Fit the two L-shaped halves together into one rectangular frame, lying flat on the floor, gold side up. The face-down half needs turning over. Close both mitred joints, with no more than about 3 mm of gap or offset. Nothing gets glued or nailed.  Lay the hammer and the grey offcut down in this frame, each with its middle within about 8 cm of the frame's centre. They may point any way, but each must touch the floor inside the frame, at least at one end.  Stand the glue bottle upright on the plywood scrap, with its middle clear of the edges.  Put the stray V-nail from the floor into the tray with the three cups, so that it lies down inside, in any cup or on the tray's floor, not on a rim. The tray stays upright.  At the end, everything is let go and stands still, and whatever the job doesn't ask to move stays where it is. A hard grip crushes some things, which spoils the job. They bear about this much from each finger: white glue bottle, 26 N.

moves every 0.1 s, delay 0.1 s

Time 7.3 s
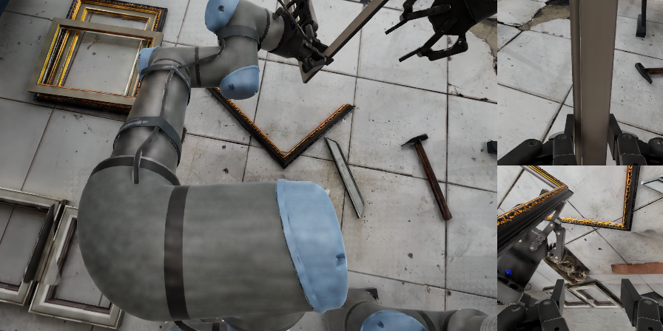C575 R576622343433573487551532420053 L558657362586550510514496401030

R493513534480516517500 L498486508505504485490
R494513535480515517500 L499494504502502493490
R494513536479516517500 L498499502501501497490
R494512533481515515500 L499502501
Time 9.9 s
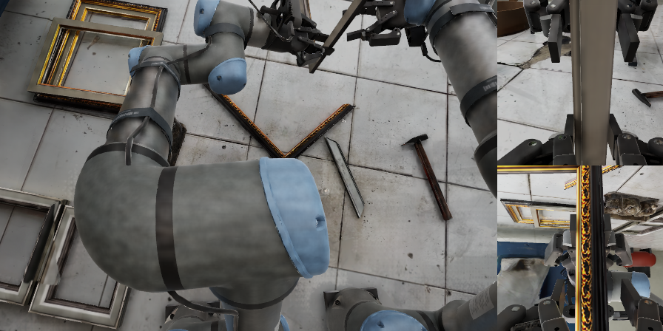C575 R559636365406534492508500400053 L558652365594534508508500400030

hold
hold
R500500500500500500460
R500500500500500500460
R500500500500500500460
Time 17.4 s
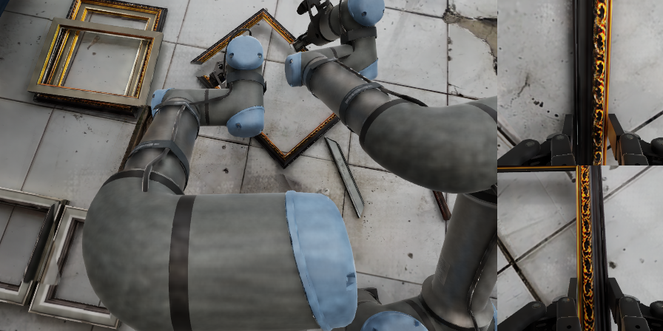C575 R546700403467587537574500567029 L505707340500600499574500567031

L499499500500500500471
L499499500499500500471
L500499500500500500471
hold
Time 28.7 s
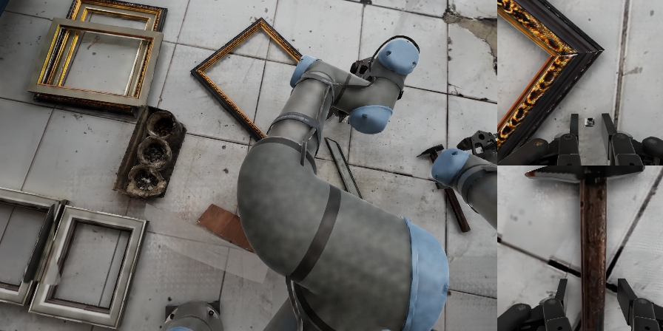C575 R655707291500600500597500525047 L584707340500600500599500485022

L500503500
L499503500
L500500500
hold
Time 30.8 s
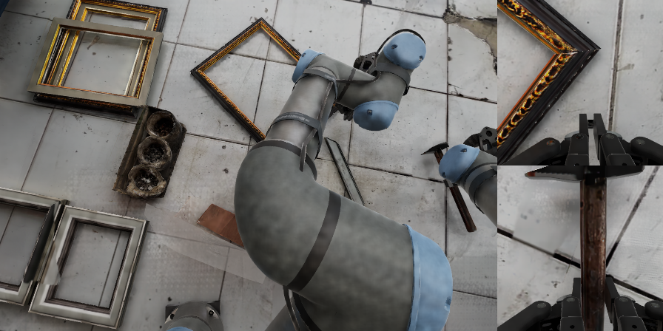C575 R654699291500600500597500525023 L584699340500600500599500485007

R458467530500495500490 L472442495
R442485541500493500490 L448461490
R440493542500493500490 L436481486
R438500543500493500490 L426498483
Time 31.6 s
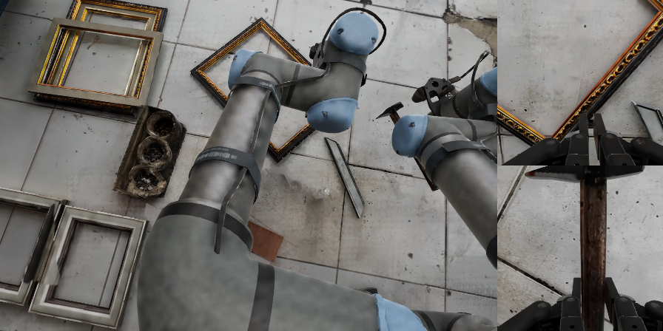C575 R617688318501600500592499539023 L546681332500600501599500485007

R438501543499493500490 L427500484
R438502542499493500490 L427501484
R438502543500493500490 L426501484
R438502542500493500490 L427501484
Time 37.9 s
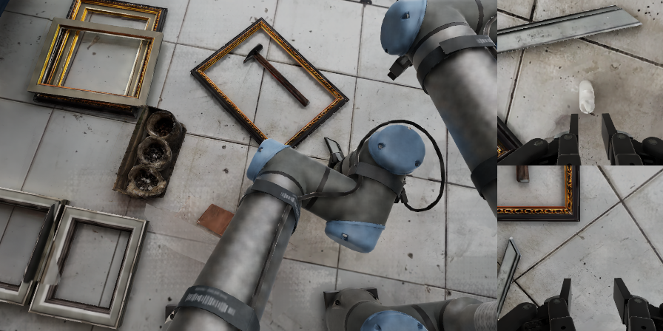C575 R599657351500600499573500568041 L560680281500600500513500401029

L499517500500500501509
L499522500
L500526499
L500529500
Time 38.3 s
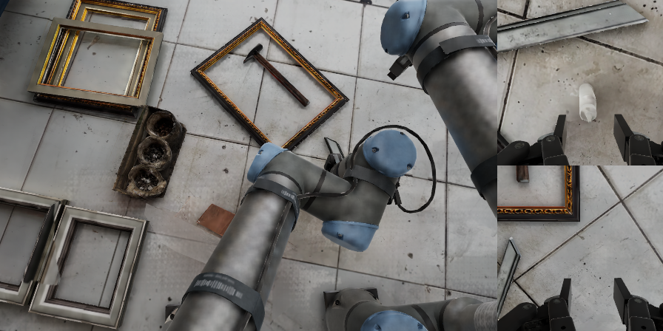C575 R599657351500600499573500568041 L560687282500600500513500401045

L500527500
L500521500
L499516499
L499508499
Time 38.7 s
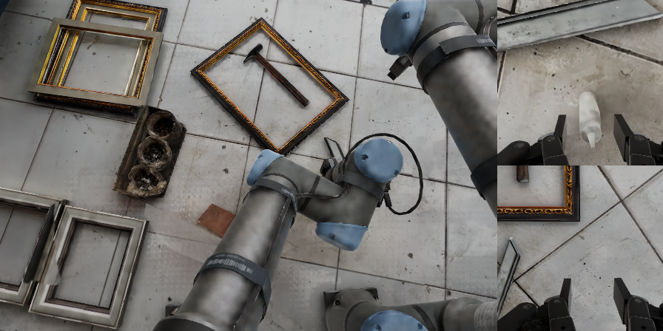C575 R599657351500600499573500568041 L560696281500600499513500401045

L499504499
hold
hold
L500500500500501500473
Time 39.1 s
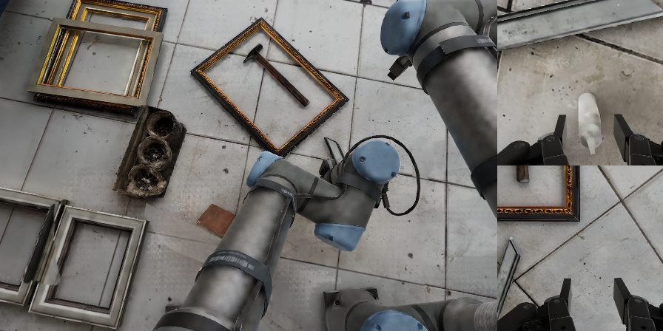C575 R599657351500600499573500568041 L560697281500600499513500401045

L500500500500501500473
L500500501500500500474
L500500501500500500490
hold
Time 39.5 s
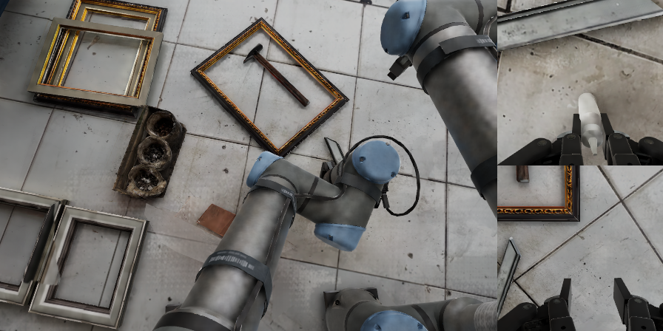C575 R599657351500600499573500568041 L560697281500600499513499401018

hold
hold
hold
L500493500
L500486500
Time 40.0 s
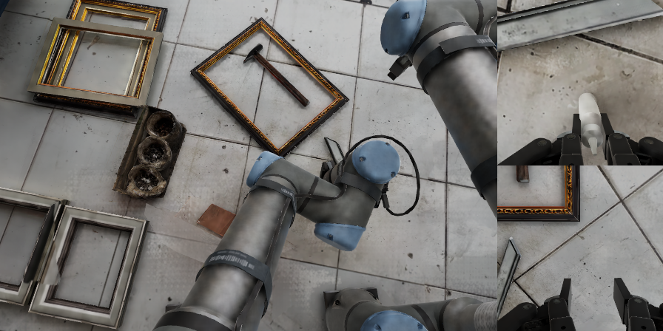C575 R599657351500600499573500568041 L560697281500600499512499401018

L500475500
L501469501
L501471501
L500476501
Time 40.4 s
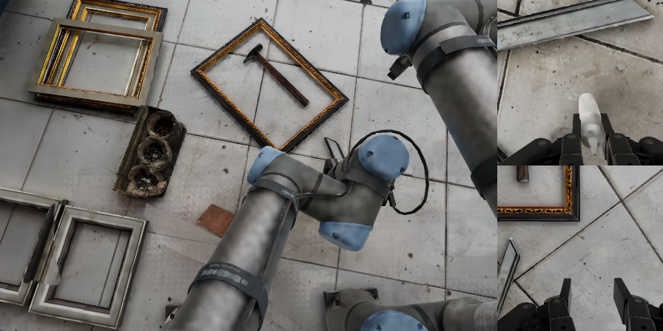C575 R599657351500600499573500568041 L560689281499600499512499401018

L500487500
L500493500
hold
hold
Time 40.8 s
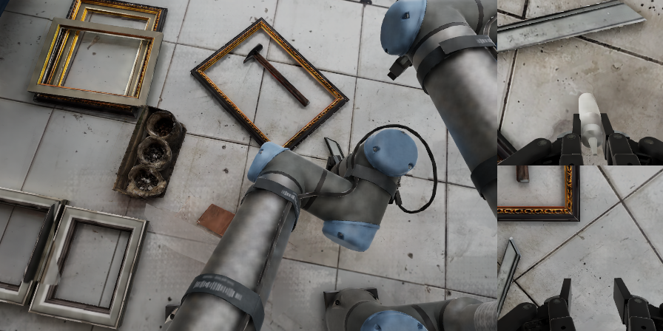C575 R599657351500600499573500568041 L559685281500600499512499401018

R497504494500502500518 L497492499
R495508487500504500518 L493486497
R489517474500507500516 L478485491
R486522467501509500500 L465489485501499499500
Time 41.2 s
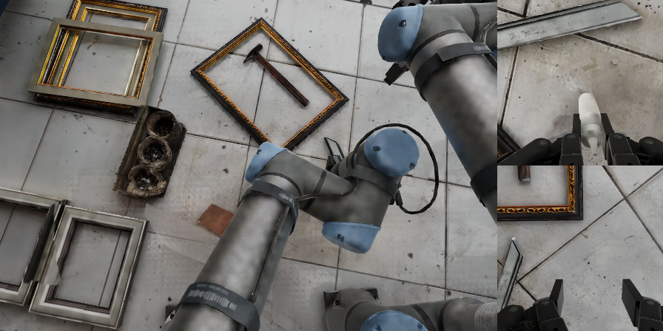C575 R598659348500600499575500566057 L558682281500600499512500401018

R481530455501511500500 L449496477
R479532450500513500500 L442498473
R477535446500514500500 L438500472
R477535446500514500500 L437500471
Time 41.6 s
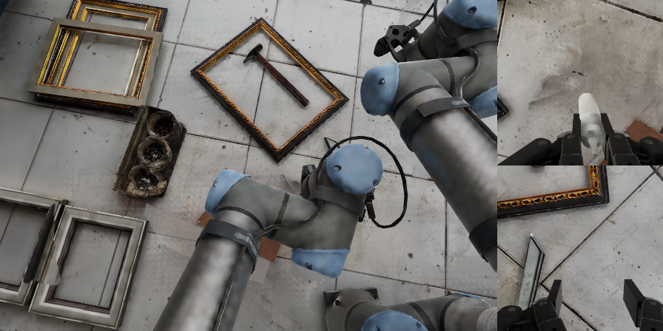C575 R591669332500600500584500555058 L540680273500600500513500401018

R477536446500513500500 L438501471
R477536446500513500500 L437501470
R480535454500512500500 L439505472
R483534460500511500500 L441509473
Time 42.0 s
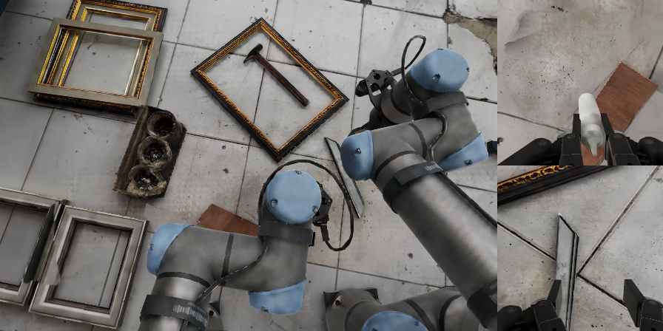C575 R583682313500600500592500540058 L517680263500600500513500401018

R490529476500507500500 L458524480
R493524485500504500500 L474535487
R498513496 L492537495
R499507498 L497529498
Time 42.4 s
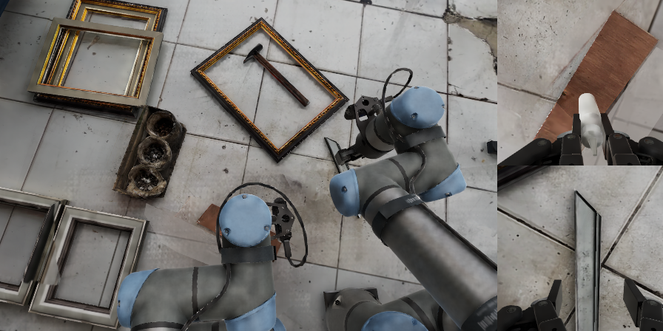C575 R579692305500600500595500532058 L503688257500600501513501401018

L501520499
L500516498
L500509499
L500504499
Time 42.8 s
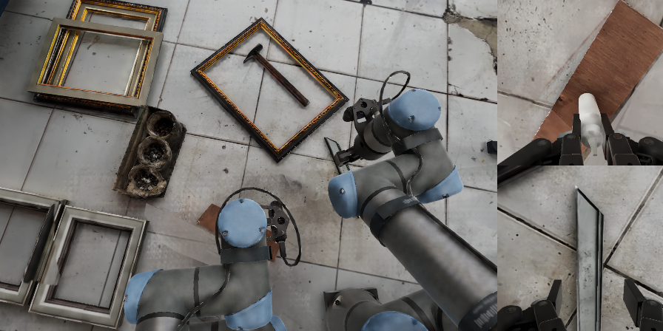C575 R578693304500600500595500532058 L503695257500600501513501401018

hold
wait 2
R503502491
R505504483
R506515479
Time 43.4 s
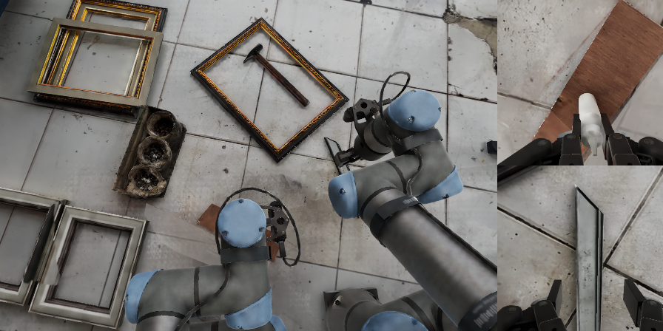C575 R579693303500600500595500532058 L503696256500600500513500401018

R505525484
R503532491
R501532496
R500525499
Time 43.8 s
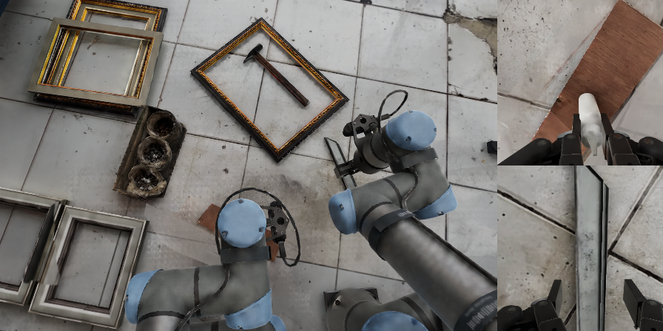C575 R581702298500600500595500532058 L503696256500600500513500401018

R500519498
R500509498
R500504499
hold
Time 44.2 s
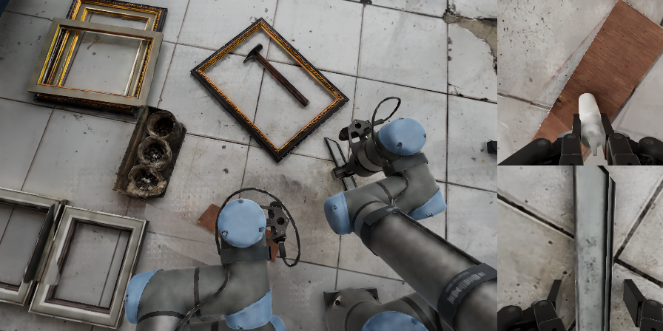C575 R581708298500600500595500532058 L503696256500600500513500401018

hold
R500500499500500500460
R500500499500500500460
R500500499500500500460
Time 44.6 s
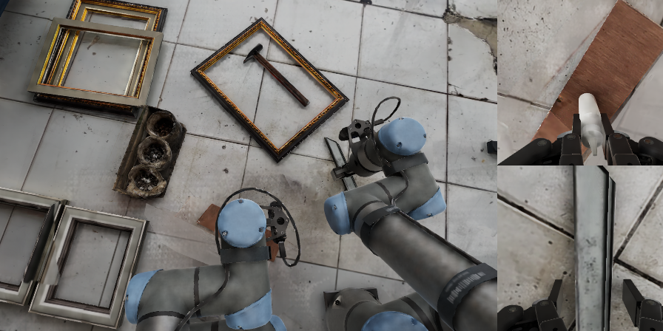C575 R581708298500600500595500532048 L503696256500600500513500401018

R500500500500500500461
R500500500500500500466
R500500500500500500466
R500500500500500500466
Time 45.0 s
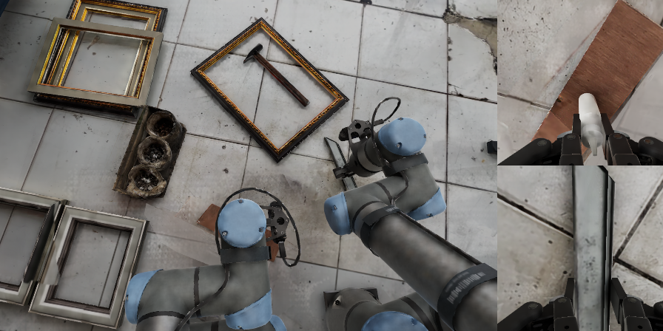C575 R581708298500600500595500532034 L503696256500600500513500401018

hold
R500490500 L500500500500500500525
R500480500 L500500500500500500525
R496460504 L500491500500500500524
R492450508 L500483500500500500512
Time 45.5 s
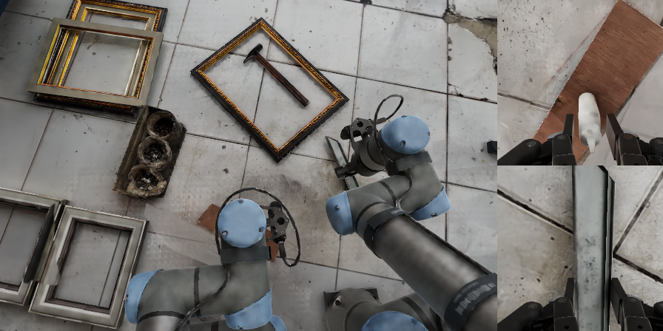C575 R581703297500600500595500532034 L503696256501600500513500401037

R474455526501496501490 L500464502
R460469540500492501490 L500454502
R446487552500489500490 L495444510505500501500
R445495553499489500490 L490444516509500501500
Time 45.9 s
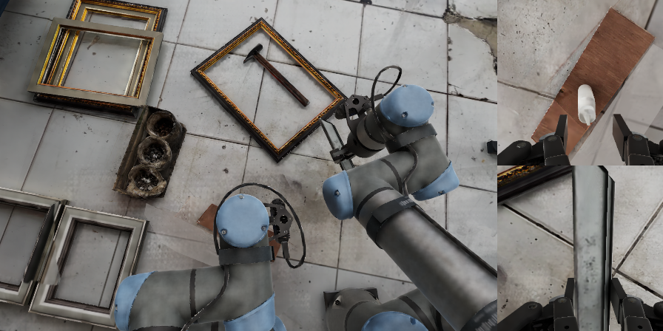C575 R571689308500600500593500537034 L503684256501600500513500401043

R444501553500490500490 L481447530517500502500
R445501554500490500490 L475452539522500502500
R444501553500490500490 L473460542524500503500
R444501555500489500490 L474464540523500503500
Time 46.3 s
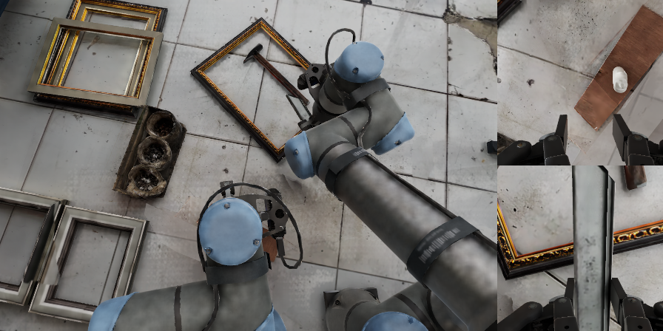C575 R551688327500600500587500549034 L496666267499598521513521403043

R445501554500489500490 L481474529517500502500
R444501554500489500490 L485480522513500501500
R446505552499489499490 L493489511506500501500
R446508552499490499490 L497495505503500501500
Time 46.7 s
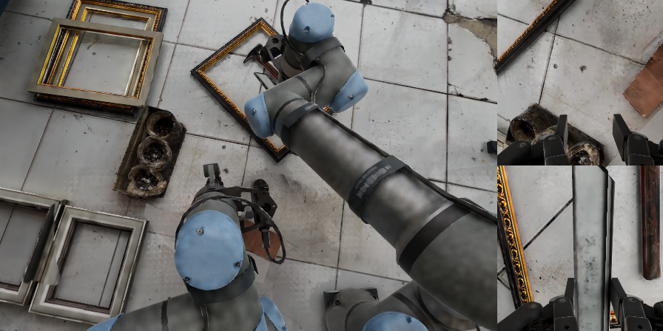C575 R531688347500600501580500560034 L489657277497591540512541409043

R459526540499492500490
R471541529500495500490
R488546512
R494537506
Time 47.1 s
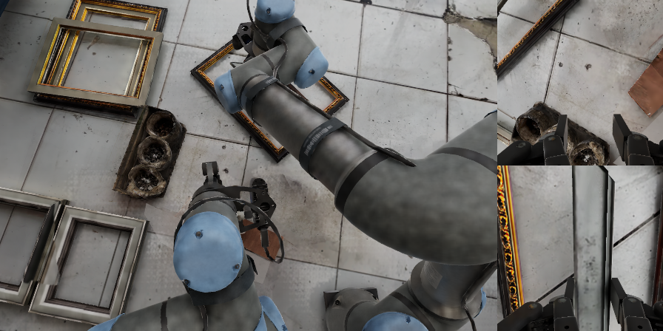C575 R518698360500600500574500567034 L489656278496591542512542410043

R499525500
R500520499
R500510499
R500506500
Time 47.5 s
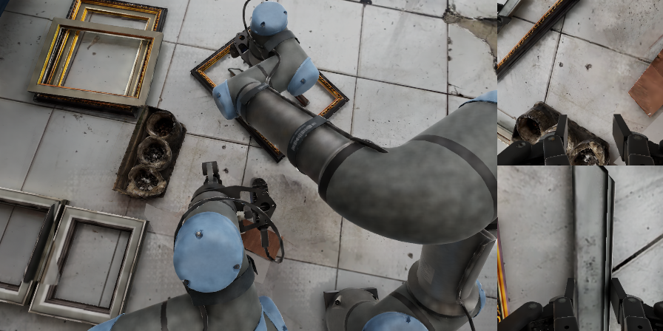C575 R517706361500600500574500567034 L489656278496591542512542410043

R500502500
hold
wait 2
R500501500500500500519
R500500500500500500519
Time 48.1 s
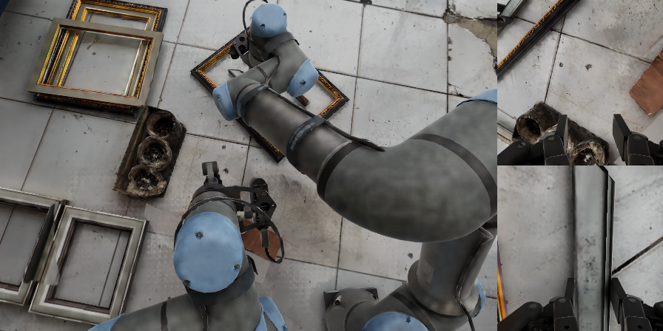C575 R517707361500600500574500567034 L489656278496591542512542410043

R500493500500500500519
R500486500500500500512
R500471500
R499461501
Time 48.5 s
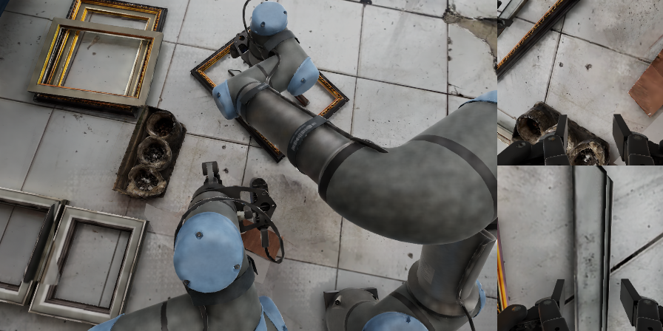C575 R517705361500600500574500567053 L489656278496591542512542410043

R500455501
R500455501
R500463500
R500470500
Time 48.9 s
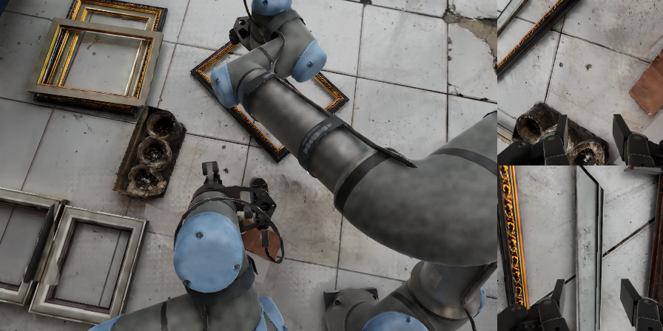C575 R517691361500600500574500567053 L489656278496591542512542410043

R500485500
R500492500
R500498500
R500498500
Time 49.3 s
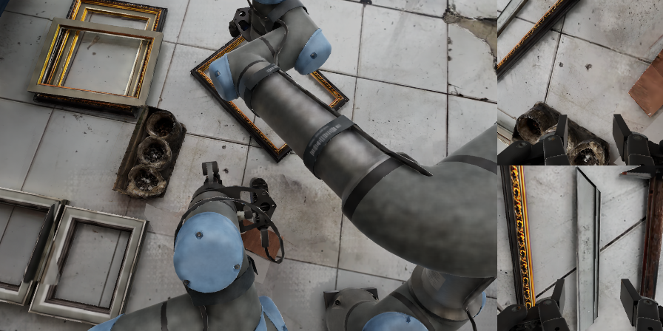C575 R517685361500600500574500567053 L489656278496591542512542410043

R500498500
R500498500
hold
hold
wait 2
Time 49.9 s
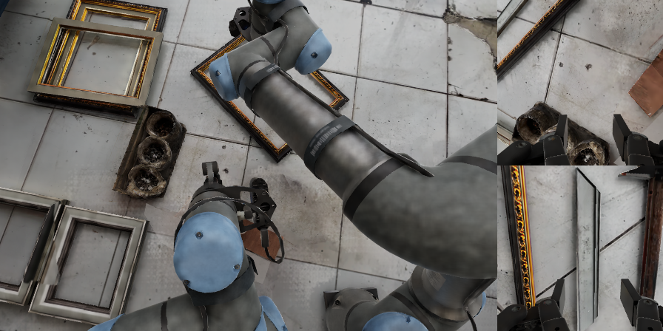C575 R517685361500600500574500567053 L489656278496591542512542410043

hold
hold
hold
hold
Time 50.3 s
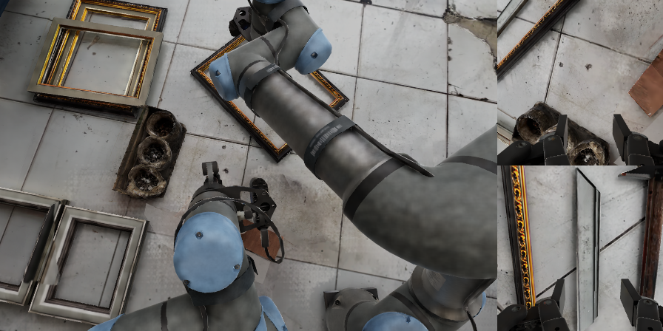C575 R517685361500600500574500567053 L489656278496591542512542410043

hold
hold
hold
hold
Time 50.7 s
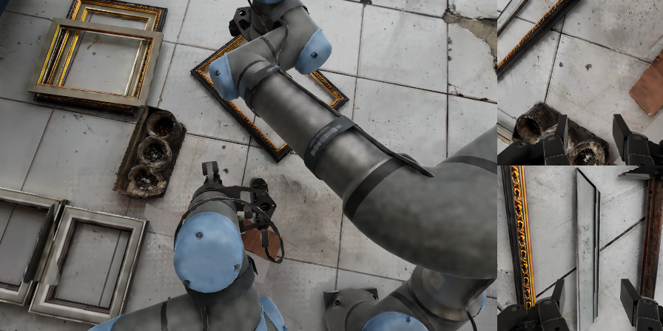C575 R517685361500600500574500567053 L489656278496591542512542410043

hold
hold
hold
hold
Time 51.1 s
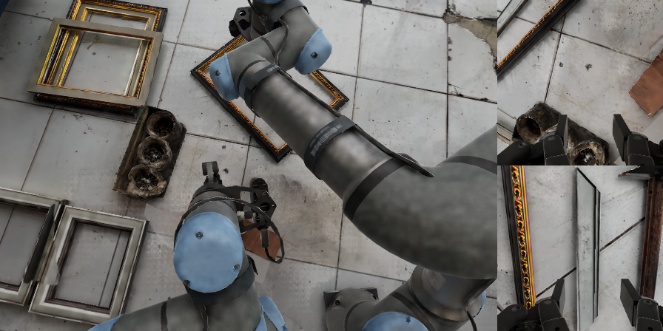C575 R517685361500600500574500567053 L489656278496591542512542410043

done
